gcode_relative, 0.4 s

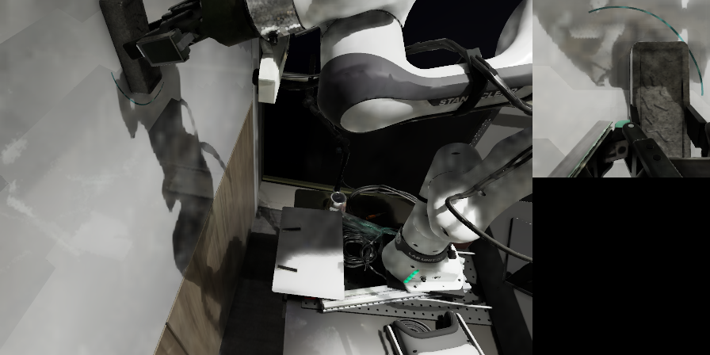R 572 118 739, 93 -3 -36, 2 100 -1, 45. Camera 343 506 936, 10 -66 -75, -99 -16 0

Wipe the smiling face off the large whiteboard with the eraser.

G91 G1 X1.0 Y36.4 Z-31.0 A0.0 B0.0 C0.0 S5.1
